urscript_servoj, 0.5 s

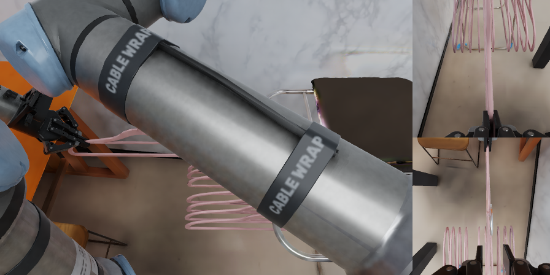R joints -31 -115 -63 -93 90 -36, 461 199 302, 0 0 -100, 100 7 0, 26. L joints -46 -100 -115 -83 60 137, 450 372 109, 5 -64 -77, -100 -7 0, 7. Camera 74 30 761, 54 5 -84, 8 -100 0
servoj([-0.5455, -2.0037, -1.0933, -1.6179, 1.5728, -0.6217]) # right
rq_move(179) # right
servoj([-0.7984, -1.7417, -2.0135, -1.4538, 1.0540, 2.3995]) # left
rq_move(235) # left

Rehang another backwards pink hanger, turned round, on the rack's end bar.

servoj([-0.5512, -2.0056, -1.2132, -1.4958, 1.5731, -0.6274]) # right
rq_move(177) # right
servoj([-0.7984, -1.7417, -2.0124, -1.4548, 1.0553, 2.3994]) # left
rq_move(254) # left
